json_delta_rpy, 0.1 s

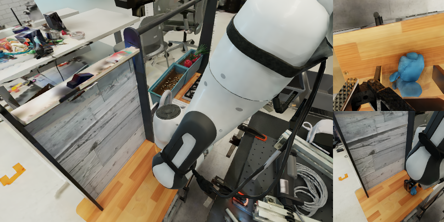R 527 148 135, -2 0 -100, 8 100 0, 76. Camera 346 403 800, 42 -56 -71, -80 -60 0

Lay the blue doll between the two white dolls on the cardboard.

{"arm": {"position": {"x": -0.1, "y": -0.1, "z": -0.4}, "grip": 0.85}}
